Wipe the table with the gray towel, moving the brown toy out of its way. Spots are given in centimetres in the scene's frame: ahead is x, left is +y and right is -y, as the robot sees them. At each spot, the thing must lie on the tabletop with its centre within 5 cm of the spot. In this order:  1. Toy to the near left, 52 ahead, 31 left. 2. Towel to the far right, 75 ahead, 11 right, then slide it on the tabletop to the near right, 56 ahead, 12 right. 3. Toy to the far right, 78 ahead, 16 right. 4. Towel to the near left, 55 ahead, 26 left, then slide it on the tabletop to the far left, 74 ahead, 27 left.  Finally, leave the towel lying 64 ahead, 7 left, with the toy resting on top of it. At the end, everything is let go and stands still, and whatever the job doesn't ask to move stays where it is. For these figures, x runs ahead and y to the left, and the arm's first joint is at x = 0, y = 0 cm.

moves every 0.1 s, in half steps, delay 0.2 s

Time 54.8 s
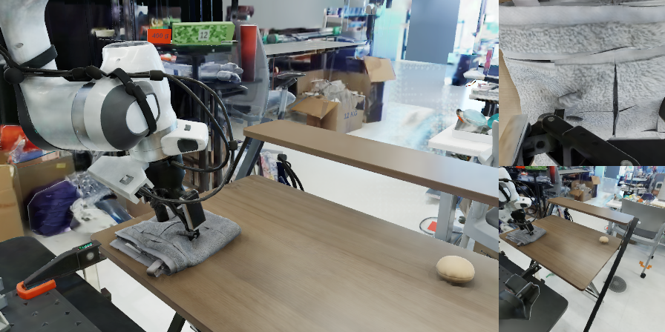C520 R471603424514598515428499570089e434451354

R486516512
R486516512
R484516510
R484516510
R487516508
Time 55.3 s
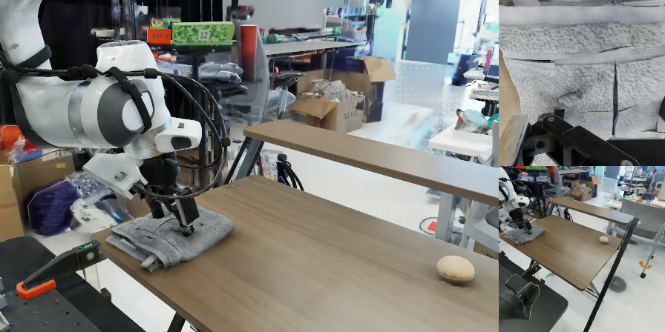C520 R468603427514598515429499570089e431452355

R491516503
R494516499
R499516496
R499516496
R500500500500500500500
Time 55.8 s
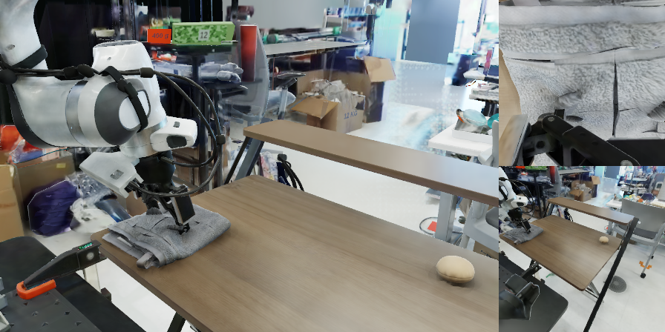C520 R466603429514598515429499570089e430453355

hold
hold
hold
hold
hold
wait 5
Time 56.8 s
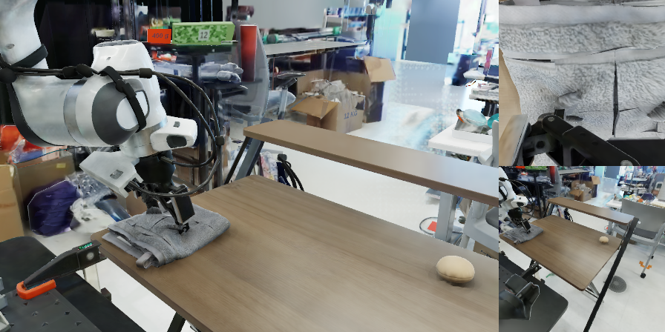C520 R466603430514598516429499570089e429453355

hold
hold
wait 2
R516502511
R530502525
R549504547
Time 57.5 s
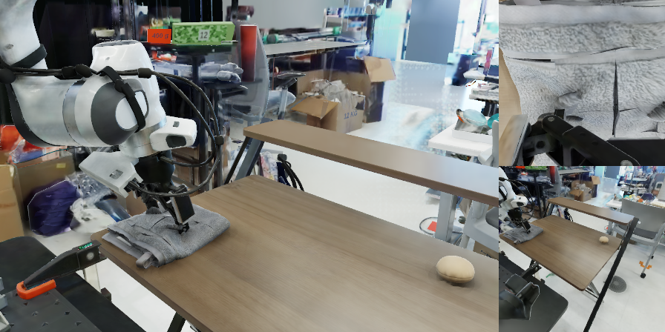C520 R466603430514598515428499570089e429453356

R566506566
R564508566
R569510572
R570510577
R568512576502502500500
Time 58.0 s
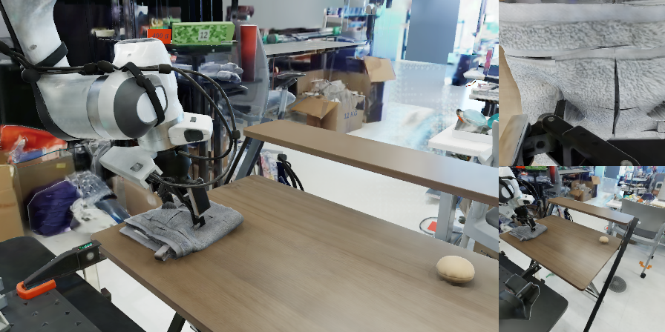C520 R474603436514598514429500570089e432457357

R573514581
R575514584
R576514580
R573516575
R568516568502500498500
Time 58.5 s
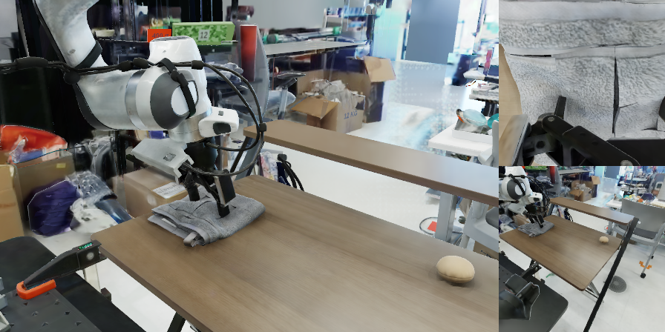C520 R485603448514598514429500571089e437466359

R561516561
R554516554
R546516542
R541516535
R538516529
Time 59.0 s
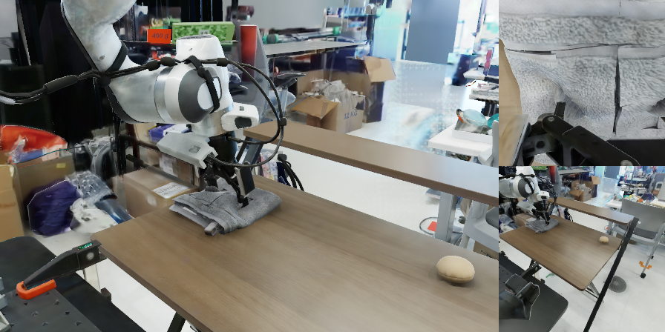C520 R493603458514598514429500571089e441476360

R536514524
R535514522
R535514520
R535512518
R534512514
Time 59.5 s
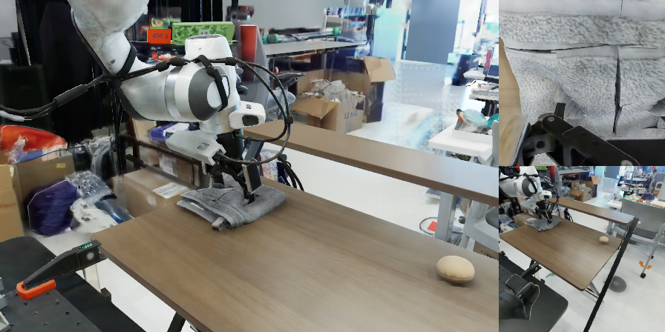C520 R496603462514598514429500570089e442482361

R531512509
R527512507
R524512502
R522512502
R500500500500500500500
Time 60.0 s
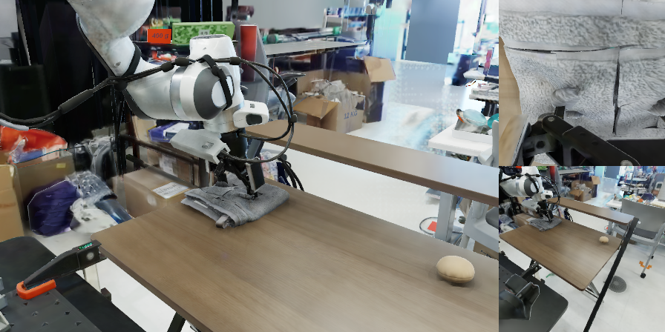C520 R498603464514598514429500570089e443485360

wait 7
R507500481
R515502462
R525502435
R534502408
R535502402
R533500388
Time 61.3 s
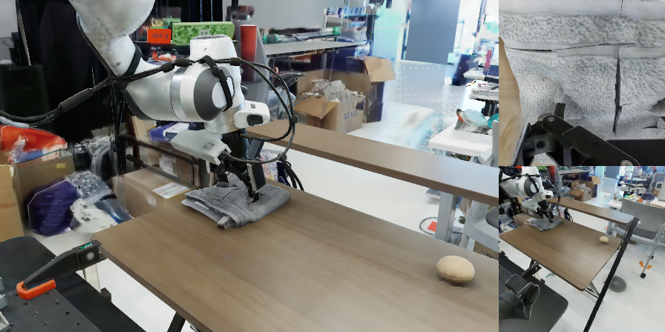C520 R499603463515598515429500570089e444483360

R528500381
R522500382
R520498380
R519498377
R516498383500500502500
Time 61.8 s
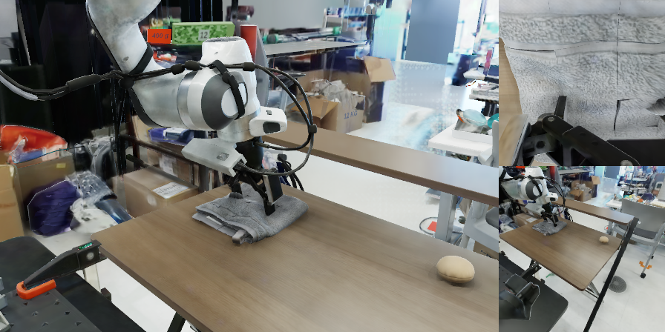C520 R507603448515598514429501571089e447473357

R516496383
R514496383
R513494387
R512494393
R508494404
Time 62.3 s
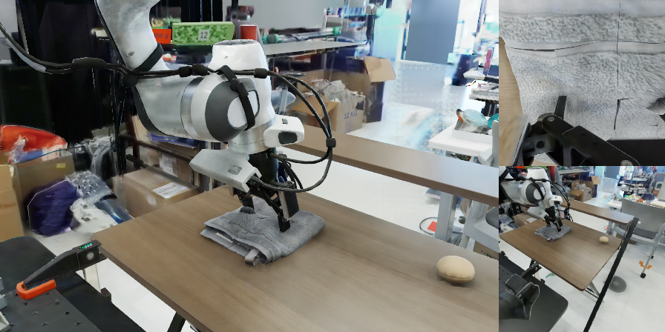C520 R513603431516598513430501571089e452464353

R504494417
R500494429
R497494445
R496494453
R494494461
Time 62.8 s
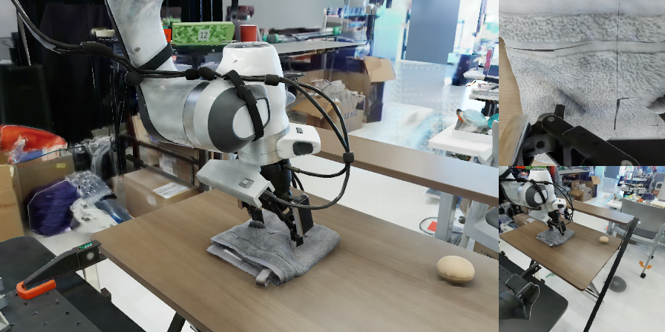C520 R517603417515598513430501572089e456459348

R496494463
R496494465
R498494465
R498494465
R497494469
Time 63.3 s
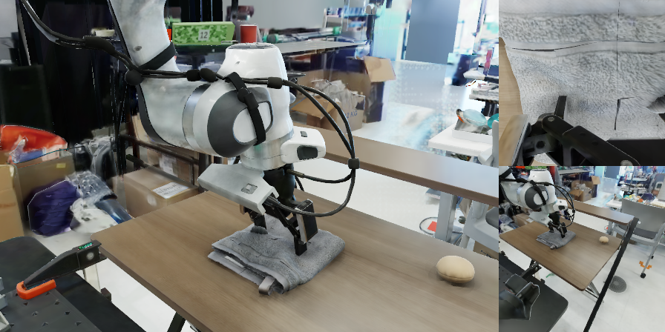C520 R518603413515598513430501571089e457457347

R496494475
R493494481
R492492485
R492492487
R500500500500500500500
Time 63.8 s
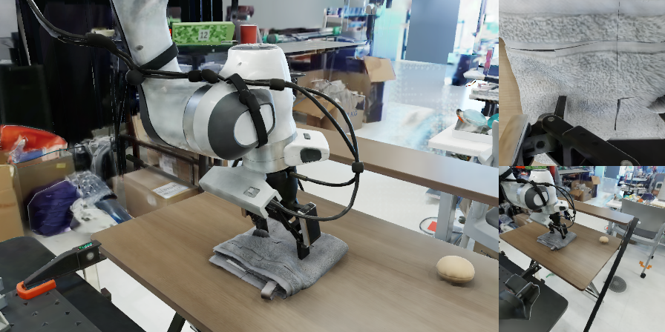C520 R518603410515598512430501572089e458456346

hold
hold
hold
hold
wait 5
R497474495
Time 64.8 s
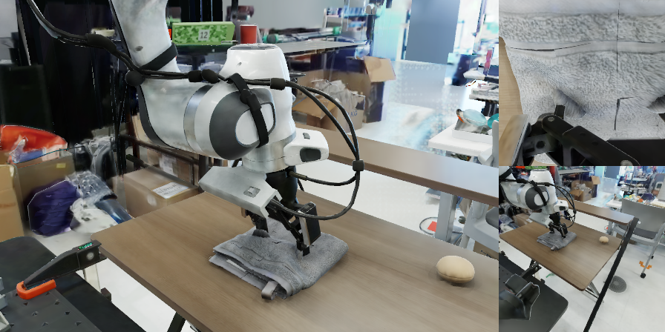C520 R518603410515598512430502571089e458456345

R491450492
R492414485
R494382477
R522390467
R549408460
R567436454
R580464457
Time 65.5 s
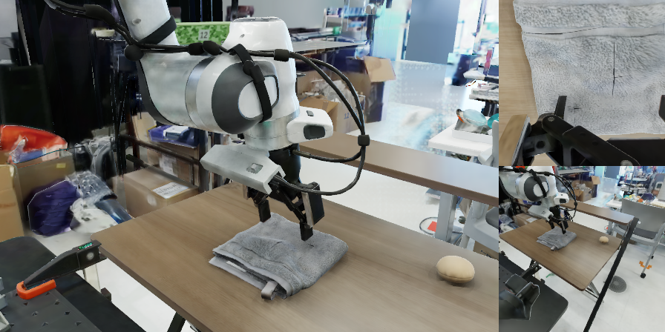C520 R520593410515598512430502571089e457450342

R585480466
R585486478
R589492489506496501500
R594498494506496501500
R594502496506496501500
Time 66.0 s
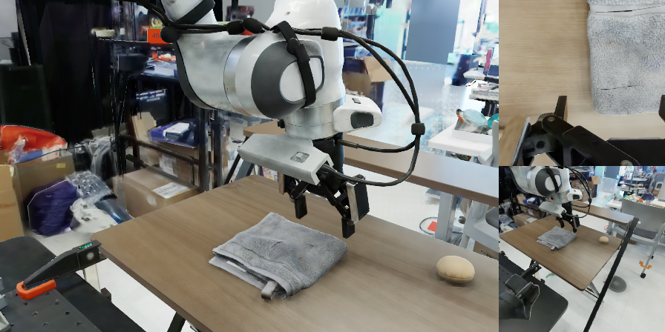C520 R535588400515598511431502573089e463448336

R598502496506496499500
R600502499506496499500
R598502498504496499500
R600500499
R599500501506496499500
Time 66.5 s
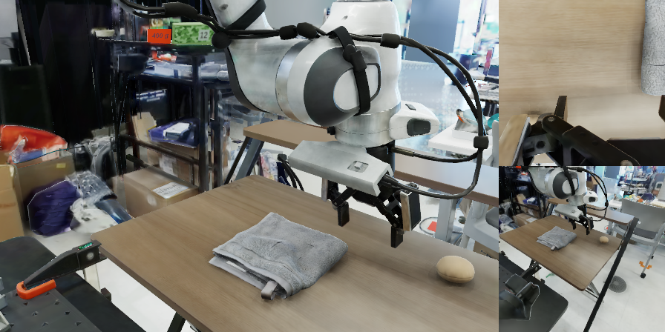C520 R552589395514598512431501572089e471453332

R595500502506496499500
R574500506506498499500
R565498509506498499500
R557498512506496499500
R553496513504496499500
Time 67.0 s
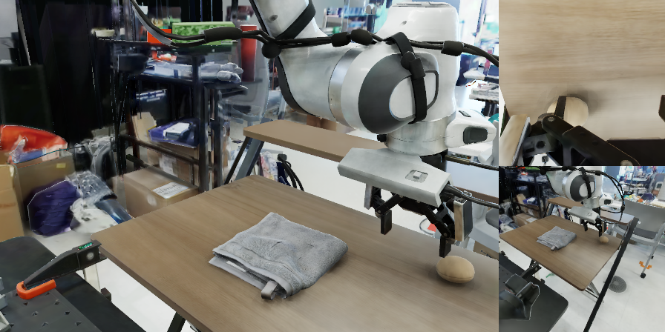C520 R567590391514598512431501573089e478461329

R549494512504496499500
R543492511504496499500
R536492512506496499500
R535492512506496499500
R533492512506498499500
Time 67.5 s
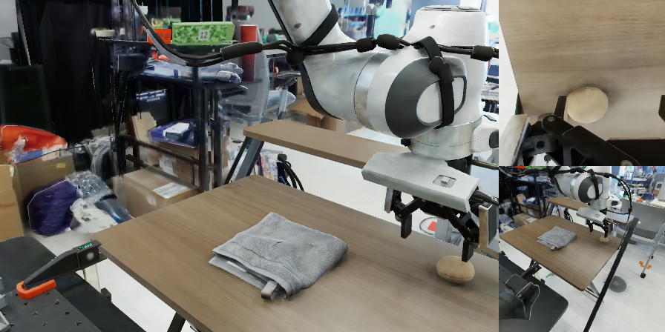C520 R574591390514598512431501572089e481466328

R531492511
R528490513
R522490514
R516490515504496499500
R511488516504496499500
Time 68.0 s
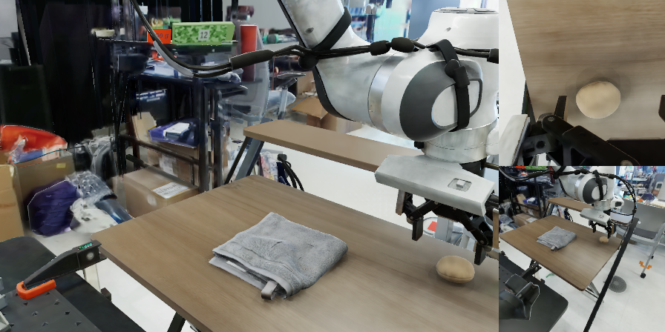C520 R578591389514598513431501573089e483469327

R510488516504496499500
R510488516
R510488516
R508490512
R507494507
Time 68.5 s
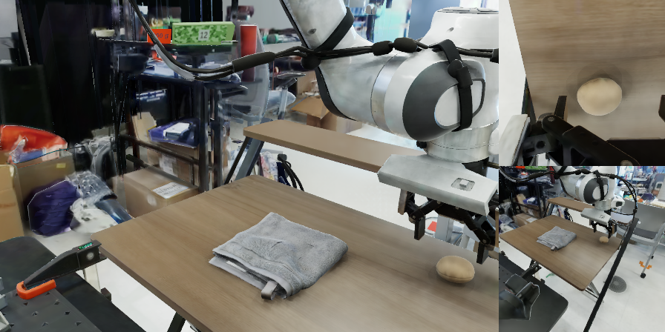C520 R579591390515598513431501572089e483470327

R504498503
hold
hold
hold
hold
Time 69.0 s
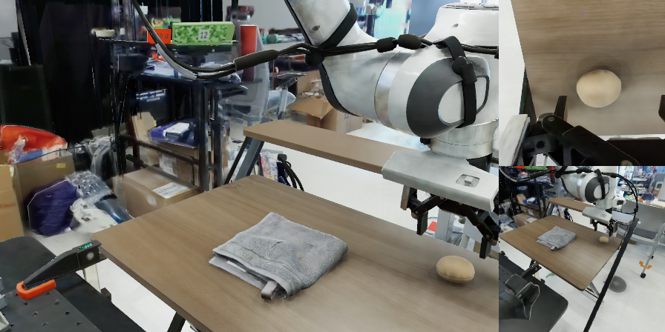C520 R580590391515598515430500572089e483470327

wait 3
R506518501
R512532502
R516544503
R514540502
R516536503
R515528505
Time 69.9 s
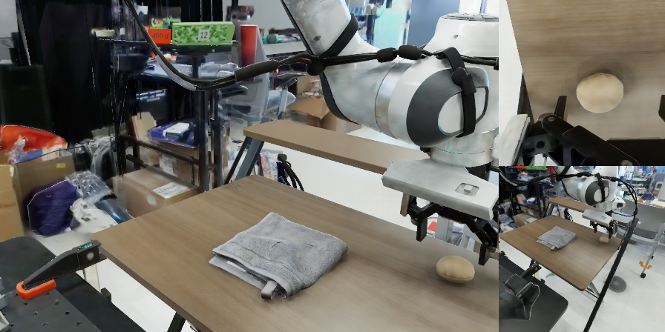C520 R581594391514598515430500572089e484474327

R515522505
R513520504
R513520504
R512520504
R512520504
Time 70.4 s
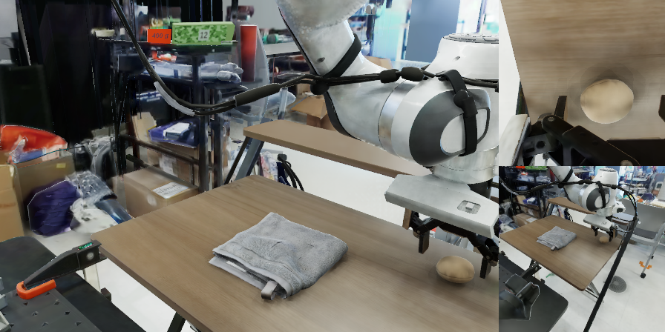C520 R582599392515598515430500572089e485480327

R510516504
R508510501
R506506501
R504502501500498500460
R504500501500498500460
